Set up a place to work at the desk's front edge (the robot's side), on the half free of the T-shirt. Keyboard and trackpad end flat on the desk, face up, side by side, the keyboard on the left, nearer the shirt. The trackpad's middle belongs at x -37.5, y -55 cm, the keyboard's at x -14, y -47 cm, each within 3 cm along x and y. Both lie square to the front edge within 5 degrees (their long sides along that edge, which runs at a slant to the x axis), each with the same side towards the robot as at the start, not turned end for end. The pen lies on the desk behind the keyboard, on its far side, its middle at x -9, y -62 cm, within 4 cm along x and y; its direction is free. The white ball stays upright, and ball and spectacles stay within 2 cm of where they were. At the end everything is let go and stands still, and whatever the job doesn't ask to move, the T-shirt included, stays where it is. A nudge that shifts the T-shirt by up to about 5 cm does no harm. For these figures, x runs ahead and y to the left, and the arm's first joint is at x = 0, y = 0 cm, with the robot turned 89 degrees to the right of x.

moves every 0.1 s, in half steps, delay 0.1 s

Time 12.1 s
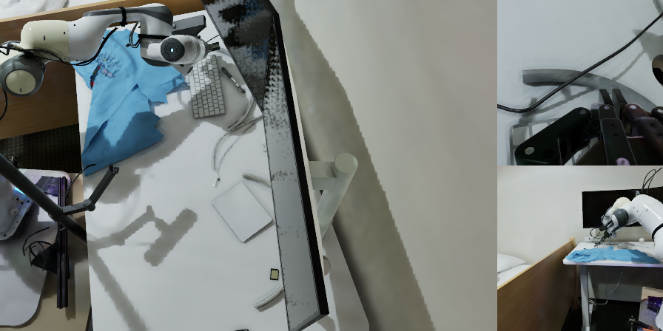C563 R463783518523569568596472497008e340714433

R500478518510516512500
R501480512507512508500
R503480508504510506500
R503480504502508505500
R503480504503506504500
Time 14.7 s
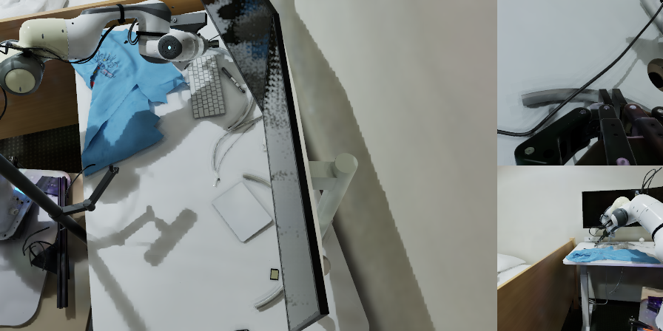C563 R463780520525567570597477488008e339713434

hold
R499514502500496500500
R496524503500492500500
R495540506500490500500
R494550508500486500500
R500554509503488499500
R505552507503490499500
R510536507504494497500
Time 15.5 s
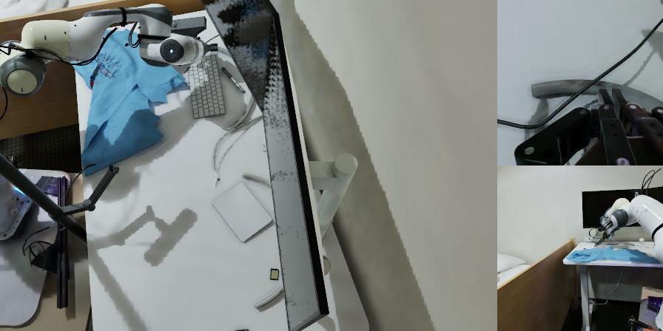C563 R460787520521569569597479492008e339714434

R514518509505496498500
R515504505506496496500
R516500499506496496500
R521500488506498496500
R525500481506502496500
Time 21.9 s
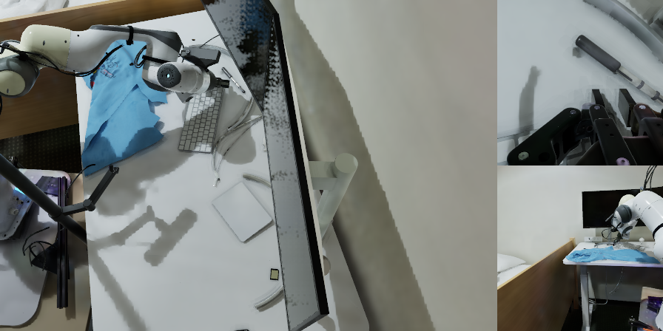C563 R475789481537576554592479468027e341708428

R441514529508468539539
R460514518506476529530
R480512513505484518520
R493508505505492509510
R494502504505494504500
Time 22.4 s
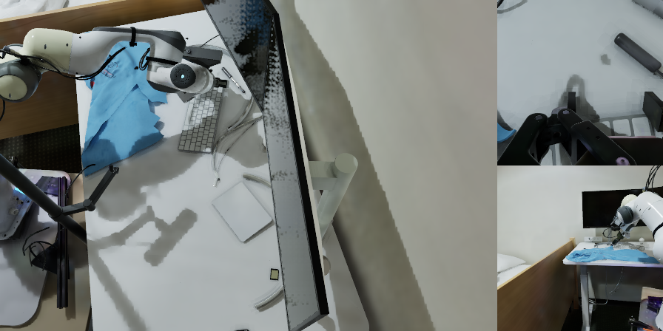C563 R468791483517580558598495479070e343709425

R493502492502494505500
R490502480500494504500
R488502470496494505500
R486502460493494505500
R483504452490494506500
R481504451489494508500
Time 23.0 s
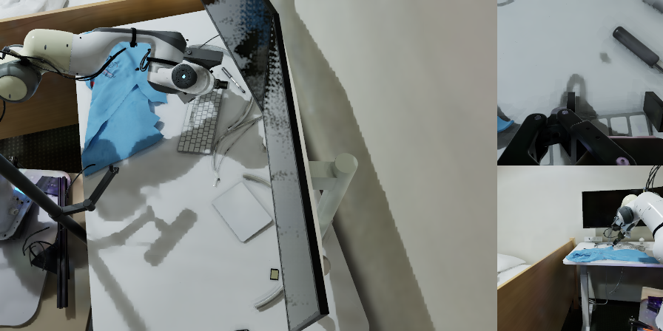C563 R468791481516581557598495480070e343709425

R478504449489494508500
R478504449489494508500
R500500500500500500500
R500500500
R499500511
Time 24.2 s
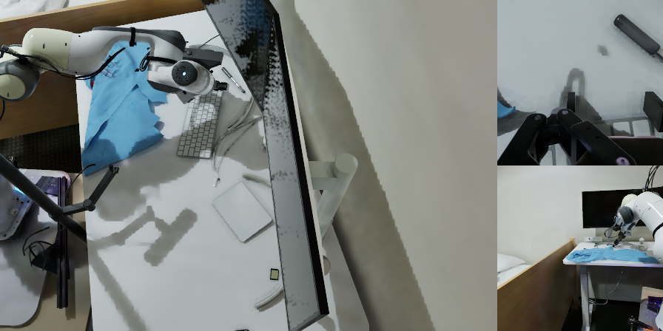C563 R467792479514584553598496480070e343709425

R468496516503486504500
R471500508503488504500
R473498500503490504500
R472498493503490504500
R471500482500490504500
R469500472497490505500
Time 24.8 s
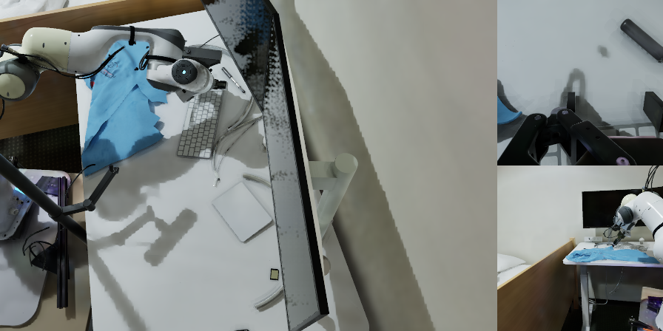C563 R466792480513584553598496481070e343708425

R470500461493490505500
R471500455491490505500
R473500451489492504500
R473500451488492506500
R473500451488494506500
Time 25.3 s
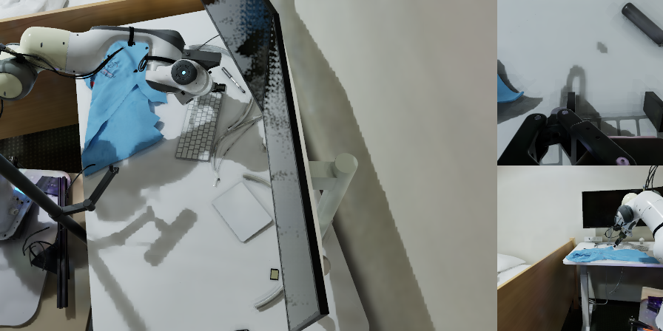C563 R465792475512586550598496483070e342707425

R473500449488494506500
R473500449490496506500
R473500449489496508500
R473500451489496508500
R473500451488496507500
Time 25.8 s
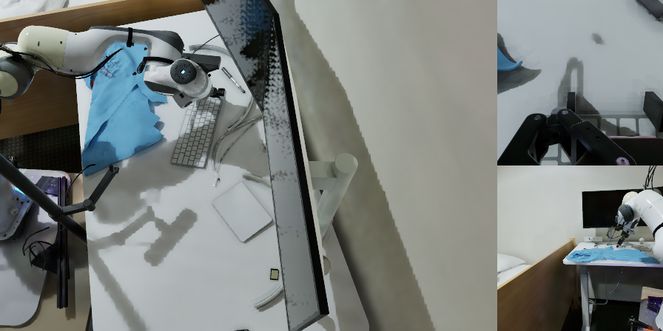C563 R464792468511589544599496483070e341705425

R474500452488498507500
R474500452488498507500
R473500451489498508500
R473500451489496508500
R473502451489496508500
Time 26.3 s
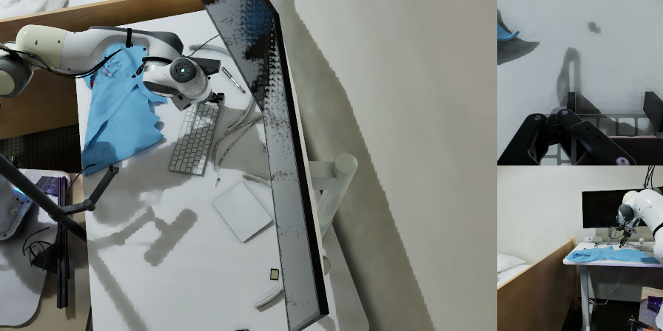C563 R463792461510592537598496483070e341704424

R472500453489496508500
R472500453489496508500
R472500453489496508500
R472502453489496508500
R472502453489498508500
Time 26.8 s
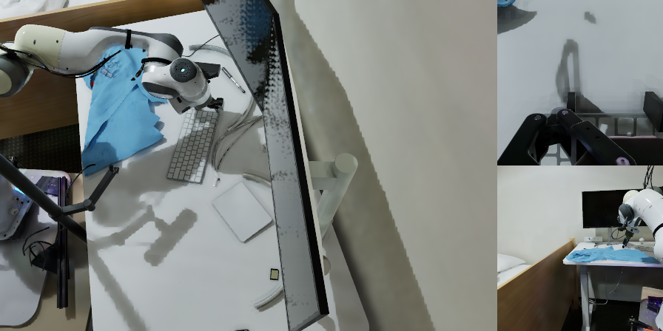C563 R462792454508595531599497484070e340704424

R472500453489498508500
R470502452488496507500
R470502452489496508500
R469502454489496508500
R471502455489496508500
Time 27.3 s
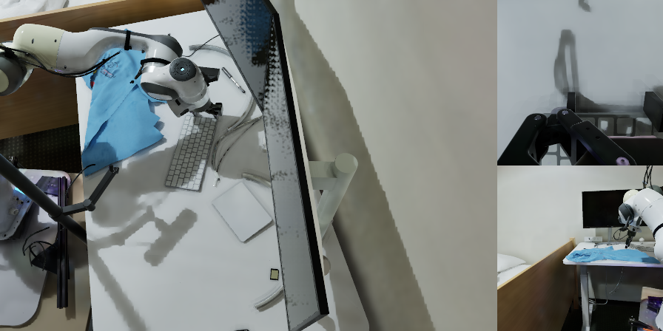C563 R461792447507597524599497484070e340703424

R472502453488498510500
R500500500500500500500
R500500500
R502500510
R502500510
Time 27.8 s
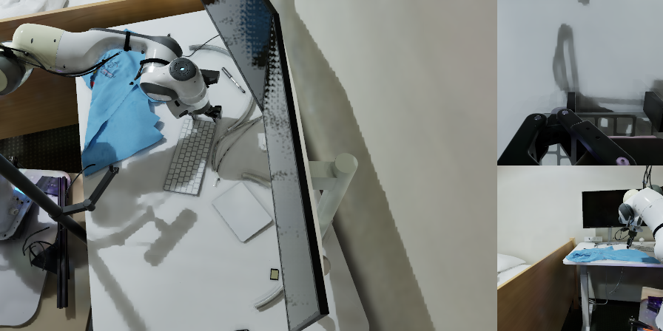C563 R461793444506598521599497483070e339703424

R499498502500500500500
R497498496
R493498488496498503500
R489498477494496504500
R486498469494496504500
R483498463493494505500
R479498461496494505500
R475498459497492505500
R471498459499492506500
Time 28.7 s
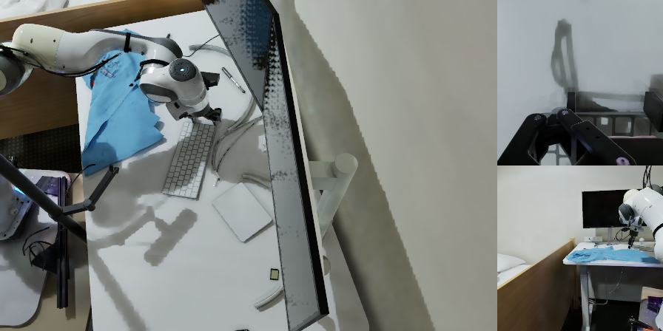C563 R461793440506598518598497483070e339702424

R466498459501490507500
R465498458501490507500
R465498458503488508500
R464498460501488507500
R464498460502488505500
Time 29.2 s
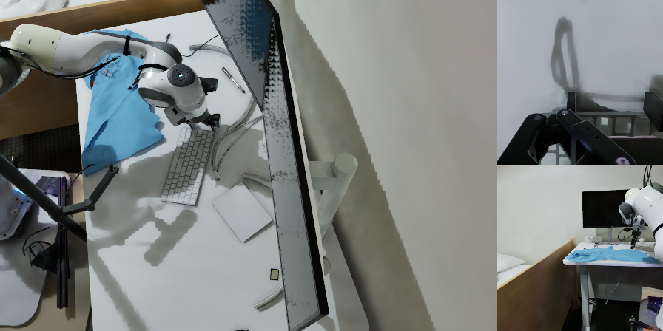C563 R459793434505598517599498484070e339701423

R500500500500500500500
hold
R502500505
R502500505
R500498500
R498494495
R494494488
R493496483500498500500
R491496478
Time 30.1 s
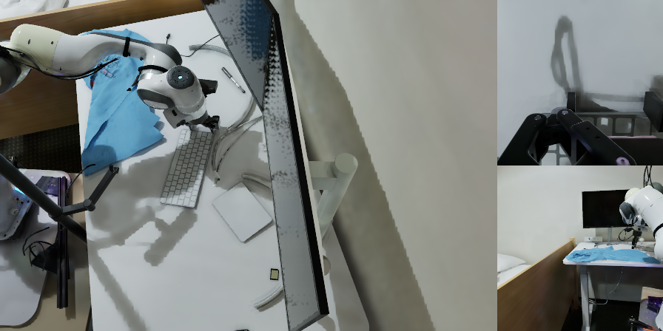C563 R459793432505598517599498484070e339701423

R488496474501496503500
R484496472501494503500
R483496472501492503500
R479496470501492503500
R478496467503492504500
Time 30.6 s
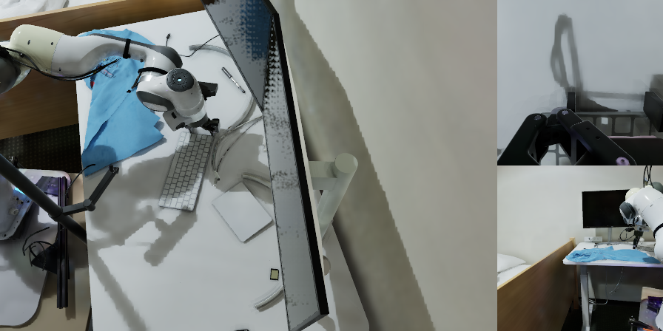C563 R459793429505599516598497483070e339700423

R476496466503492504500
R475496468503490504500
R475494468503490504500
R475494470503490504500
R475494470503490504500
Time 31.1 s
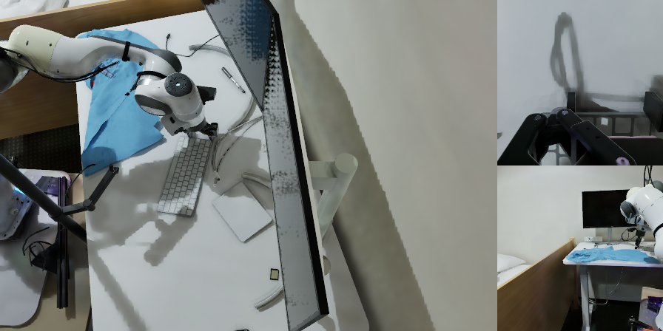C563 R458793425505599516599498483070e338699422

R476494471505490504500
R476494471505490504500
R477494469505490504500
R475494468503490504500
R475494470503490504500
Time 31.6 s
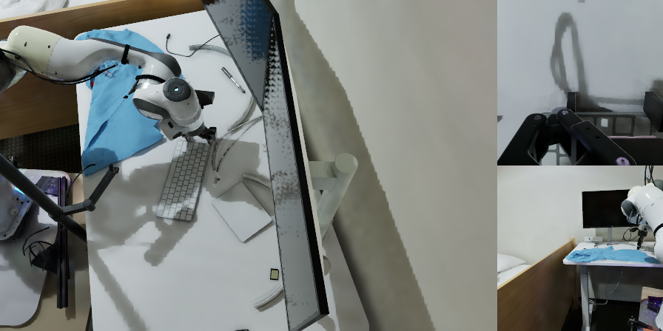C563 R457793421504599516599498485070e338698421

R475494470503490504500
R475494470503490504500
R476494471505490504500
R476494471505490504500
R476494471505490503500
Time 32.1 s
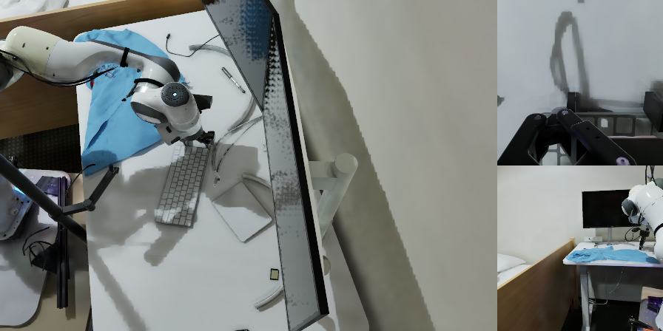C563 R456793417504599515599499486070e338697420

R475494470504490502500
R475494470504490502500
R476494471504490502500
R500500500500500500500
hold
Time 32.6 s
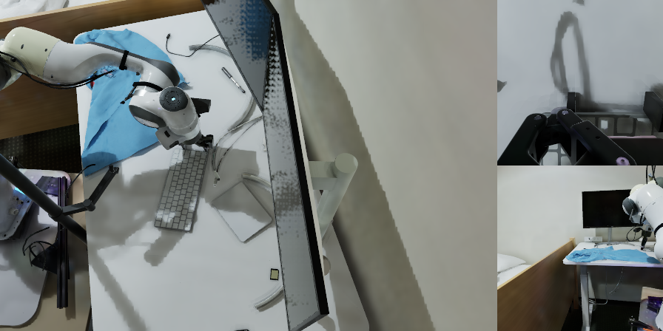C563 R454793414503599515599499487070e337696419

R500500504
R500500504
R499498497
R497496492
R495494487
R494492479
R493492477
R493490474502496501500
R493490474
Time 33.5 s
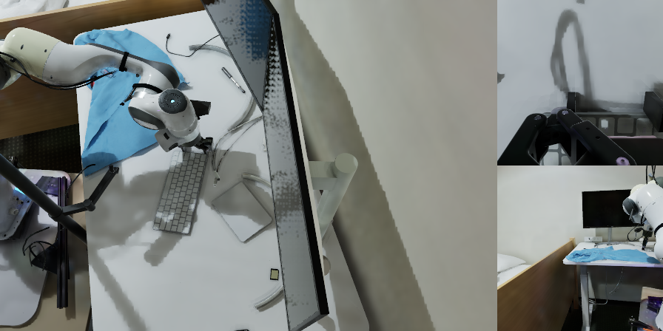C563 R454793411503599515599499486070e337696419

R491490473504494502500
R489490472504494500500
R488490474504492500500
R486490473504492500500
R485490475506492501500
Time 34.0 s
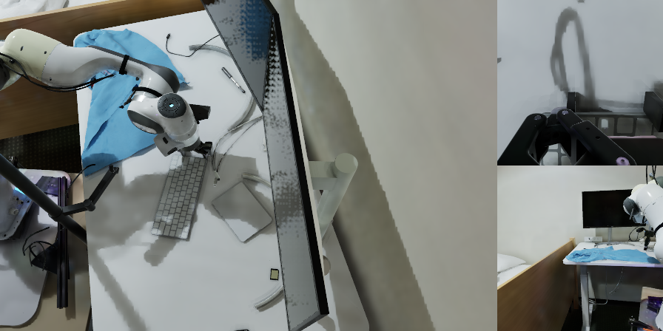C563 R454793407503599514599499485070e338696418

R485490475506492501500
R484490474506492501500
R484490474505492503500
R484490474505492503500
R484490474505492503500
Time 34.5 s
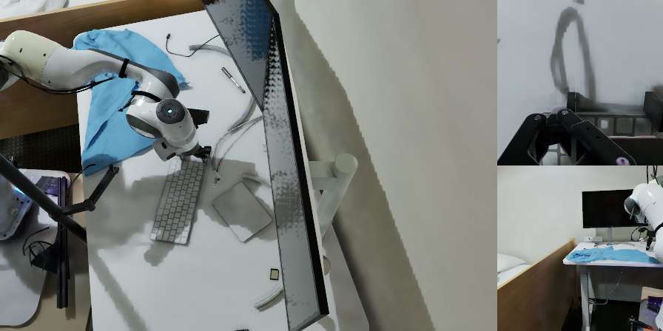C563 R454793403503599515599499486070e338695417

R481490475505492503500
R479490474505490503500
R479490474505490503500
R479490474505490503500
R479490474505490503500
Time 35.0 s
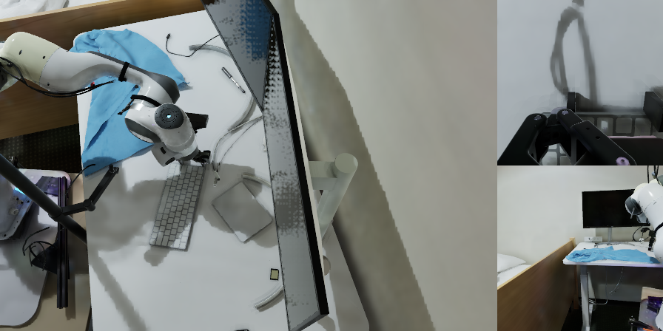C563 R453793399503599515599499486070e338695416

R479490474505490503500
R479490474505490503500
R479490474505490503500
R479490474505490503500
R479490474505490503500
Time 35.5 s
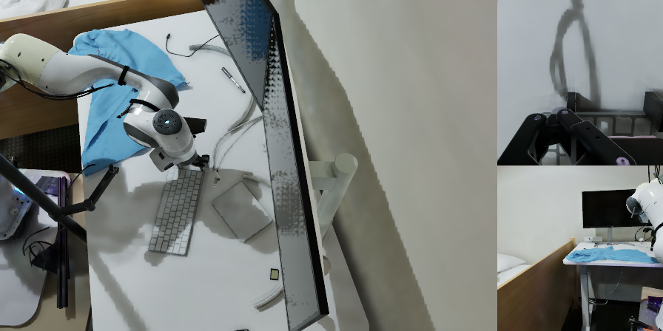C563 R452793395503599515599499488070e338694415

R479490474505492503500
R478490476505492503500
R479490479505492503500
R481490484505490503500
R481490489505490503500
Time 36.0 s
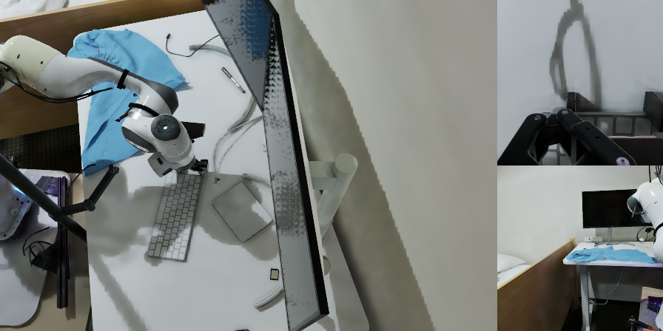C563 R451793391503599515599499488070e339694413

R484468492505492503500
R484444497505492503500
R490440488504480502500
R494436484504466500500
R503446475504452497500
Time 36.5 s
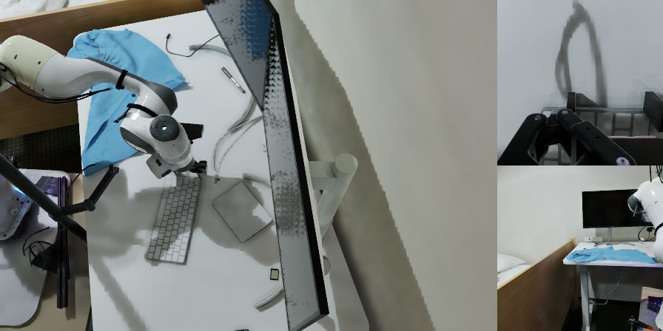C563 R451790389502599514600499492070e338693412

R508458466504446497500
R512466461503442499505
R515472460503440499505
R519474460501438498505
R520478459499438497500
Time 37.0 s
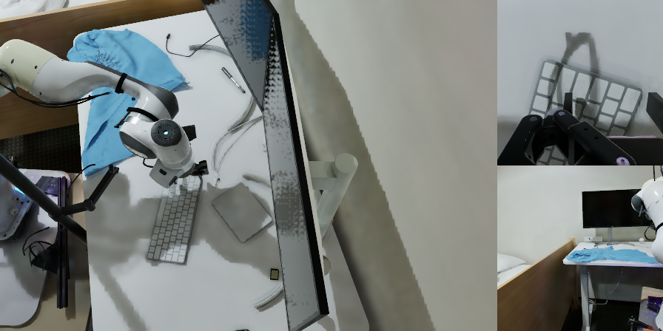C563 R452786381500599512598497522075e340693408

R522480459498438499500
R522482459498438499500
R523482458498438499500
R524482456498438499500
R524482456498438499505
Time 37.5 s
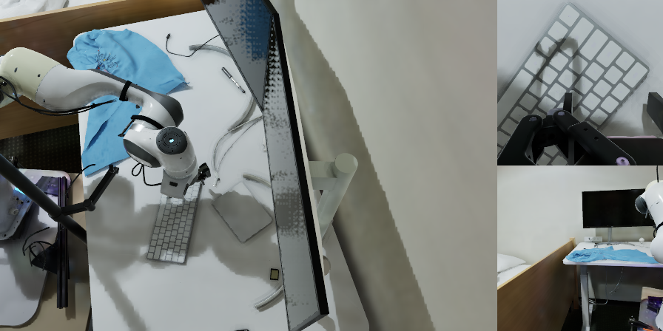C563 R454786372498600509584496554076e344695403

R524480456496438498505
R524480456496438498506
R524480456496438498500
R524480456498438499500
R523482453498438499500
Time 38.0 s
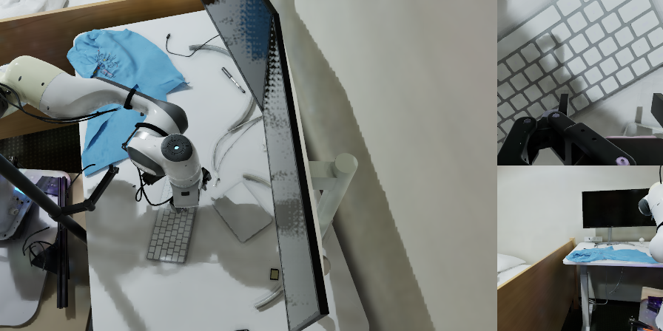C563 R458785363498600505560497580083e347697399

R523482453498438499500
R521482457498442499500
R517482468498454499500
R517480475498460499505
R514480480498464499505
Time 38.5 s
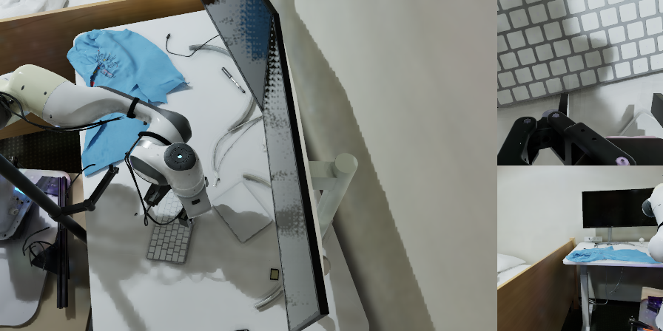C563 R460785355499600502533499594083e350699395

R516482481500466500500
R516482481500470500500
R515484483500474500500
R513484482500474500500
R512482484500474500500
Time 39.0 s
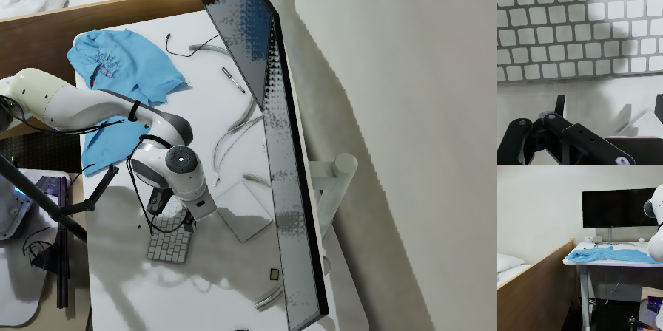C563 R462785351499600500518500598088e351701393

R511482487500478500500
R509482491501484498500
R509482495503488499500
R508482497503490499500
R510482498503492499500
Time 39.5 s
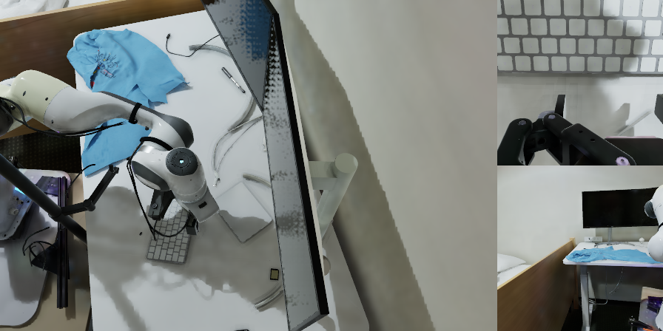C563 R462784350499600499512501599088e351701392

R509482500503492499500
R505484498500494500500
R500490500
R497494501
R496498503
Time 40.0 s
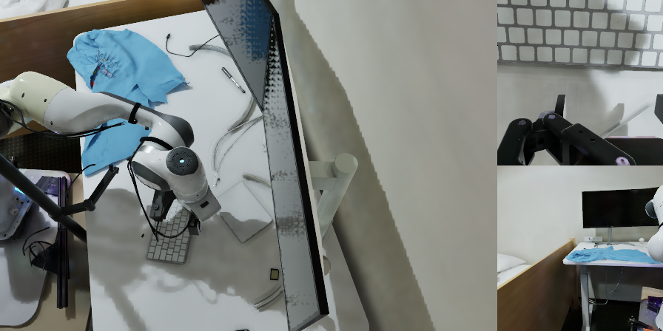C563 R463783349500600499508500600088e351701391

R496500503
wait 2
R496518500502504501500
R493536501
R488558501502508501500
R487574500500512500500
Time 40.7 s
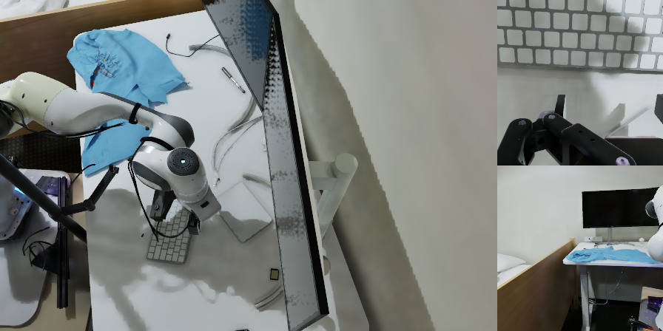C563 R462784349499600500508500600088e352702390

R494572499499510497500
R499562502500510496500
R505538504501508494500
R505520507501508494500
R496504509503506493500
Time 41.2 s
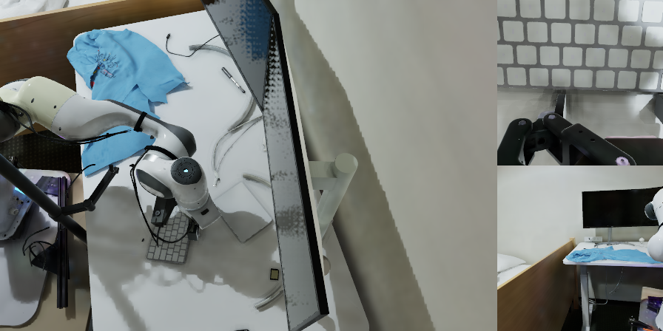C563 R461794349497600499509501600088e353704391

R486498511503506493500
R475496515503500495500
R466494519504496497500
R459494520503490499500
R454492518503488499500
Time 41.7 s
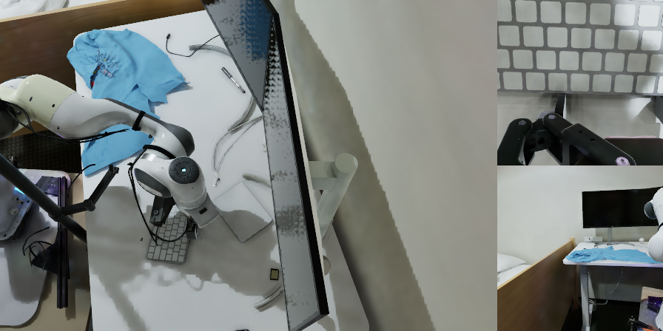C563 R459794350497600500508500600088e352702392

R451494514500486500500
R448494510499486502500
R446494510499484502500
R447496508499484502500
R446496507499484502500
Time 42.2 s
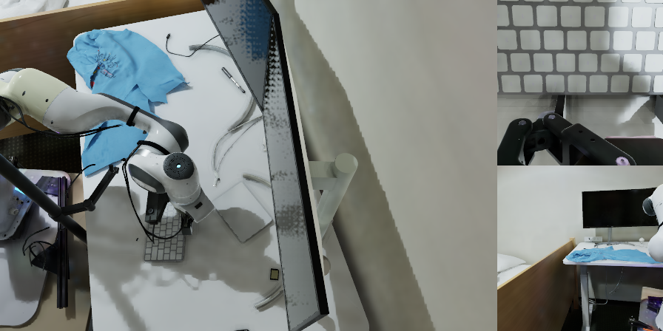C563 R452794353493600500496499600088e348697394

R446496505499486502500
R447496503499484502500
R446494501499484502500
R447494499499484502500
R446496496499484502500
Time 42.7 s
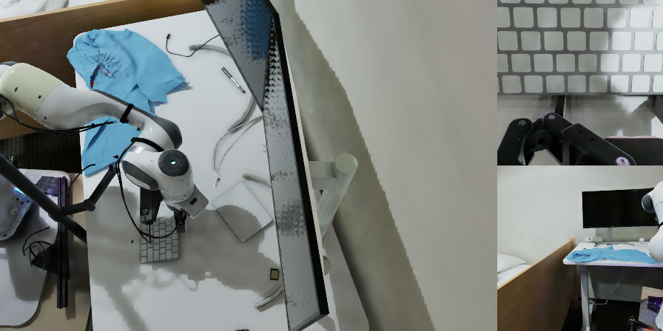C563 R446794354490599499487499599088e345694395

R447496494499484502500
R445496494499486502500
R446496492497486501500
R446498492497486501500
R446498492498486499500
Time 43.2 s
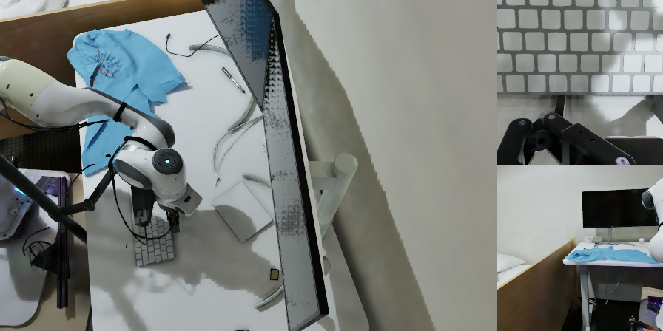C563 R439793353486599497476499597088e342690396

R446500492500484500500
R444502491499484502500
R445504489499486502500
R446504487498488499500
R447506485499490497500
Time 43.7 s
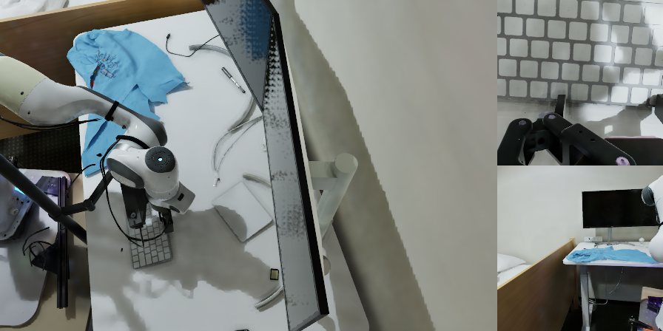C563 R433792352483598495466499594088e338687396

R449506482499498497500
R449508477500506496500
R451508476502510496500
R450510474502514496500
R450510476499516497500
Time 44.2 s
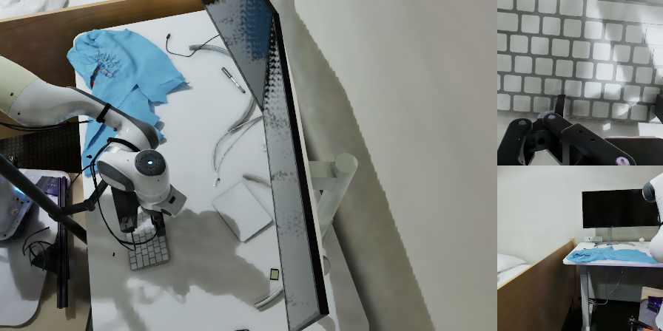C563 R427792349483598495465499594088e335683395

R451510478499518497500
R451508483499516497500
R451508487500516496500
R450508489498512495500
R449508491498510495500
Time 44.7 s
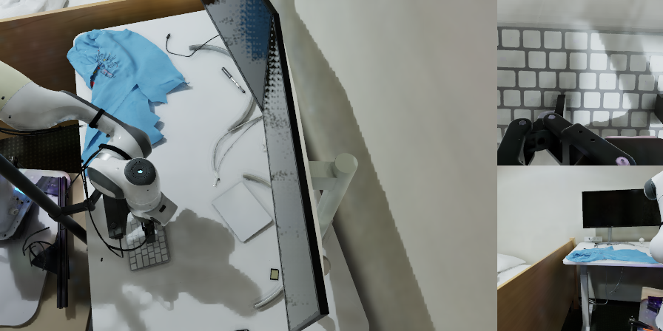C563 R421792344482598496470499595088e332681394

R452506494498510495500
R454506498500508496500
R462504500500508496500
R470504501500508496500
R478504500500508496500
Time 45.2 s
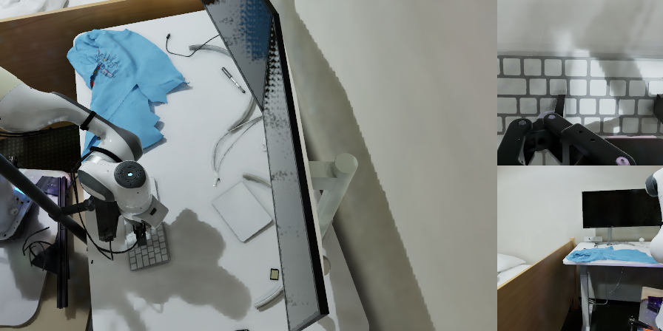C563 R416792343482598496471499596088e328678393

R484504501500508496500
R494492504498508495500
R504480506498508495500
R520462510498508495491
R536444513498508495491
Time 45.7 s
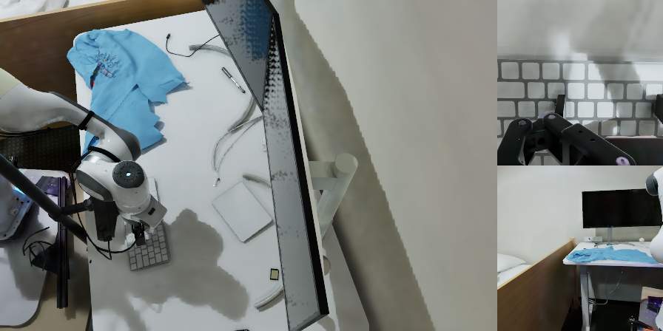C563 R416792343483598496471499596087e328678393

R542436514500508496484
R543436512499508497492
R530456508499508497493
R517476502498508499500
R505494498498508499500
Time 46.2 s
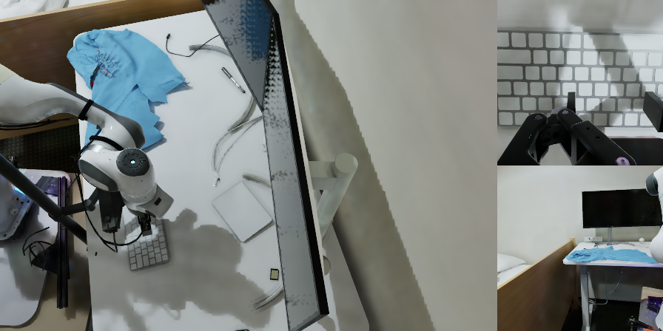C563 R422782346485599496471499596070e328678393

R502502496499508502500
R500502496497508501500
R503502495498508499500
R503502495498506499500
R502500496
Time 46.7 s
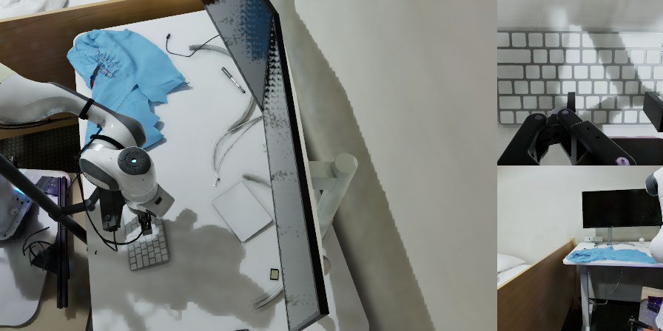C563 R423781346484599496473499596070e328678393

hold
hold
R503500504
R502500505
R502502505
